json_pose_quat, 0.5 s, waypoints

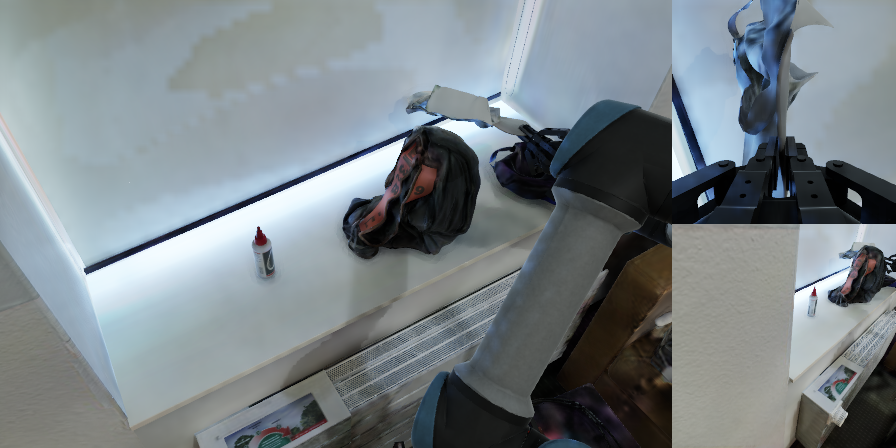R 666 -417 181, 93 32 20, -8 -34 94, 5. Camera -83 330 933, 64 -24 -73, -37 -93 -1
{"arm": {"position": [0.666, -0.417, 0.181], "rotation": [0.349, 0.441, 0.456, 0.690], "gripper": 0.005}}

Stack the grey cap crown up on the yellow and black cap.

{"arm": {"position": [0.589, -0.456, 0.160], "rotation": [0.629, 0.416, 0.373, 0.541], "gripper": 0.000}}
